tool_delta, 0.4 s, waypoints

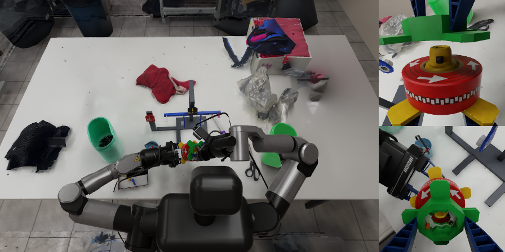R 30 951 432, -48 82 30, 62 8 78, 62. L -19 1033 461, 89 34 30, 15 41 -90, 44. Camera 1157, -1 86 51, 100 1 0

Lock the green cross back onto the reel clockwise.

R498499511500500501484 L500500500500500500476
